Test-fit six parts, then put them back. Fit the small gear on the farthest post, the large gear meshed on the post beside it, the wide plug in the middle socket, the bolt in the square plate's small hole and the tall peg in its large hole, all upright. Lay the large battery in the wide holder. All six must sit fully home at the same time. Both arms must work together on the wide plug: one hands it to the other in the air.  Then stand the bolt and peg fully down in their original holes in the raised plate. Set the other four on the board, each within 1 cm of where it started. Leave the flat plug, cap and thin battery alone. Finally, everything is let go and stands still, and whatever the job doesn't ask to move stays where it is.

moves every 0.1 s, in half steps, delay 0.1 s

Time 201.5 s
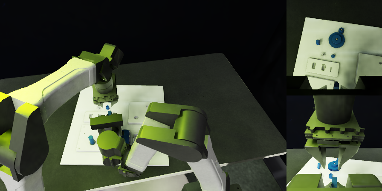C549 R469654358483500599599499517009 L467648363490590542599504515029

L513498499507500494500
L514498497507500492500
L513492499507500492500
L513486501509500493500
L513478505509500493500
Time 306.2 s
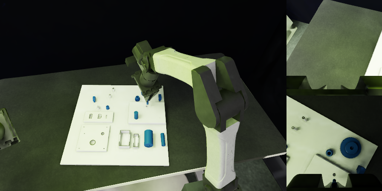C549 R504659379482593531588500548010 L400637321468576556587500549031

R501522496
R501520496
R501514496
R501506498
hold
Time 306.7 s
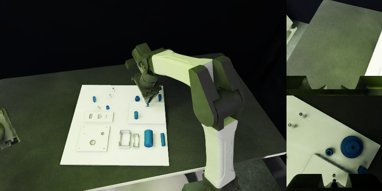C549 R504662379484594529587500549010 L400637321468576556587500549031

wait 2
R499504502
R497508503
R496512505
R498514506
R499512504
R499508502
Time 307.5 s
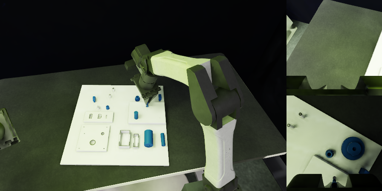C549 R503664379483594529587500549010 L400637321468576556587500549031

R499506502
R500506500
R500504500
R503504499
R503504499
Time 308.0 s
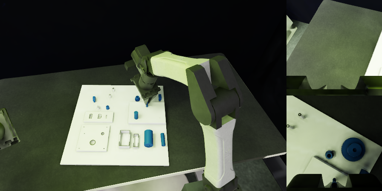C549 R503664380483594530587500549010 L400637321468576556587500549031

R501504498
R501504498
R501504498
R501504498
R501504498
R501504498
R501504496
R501500496
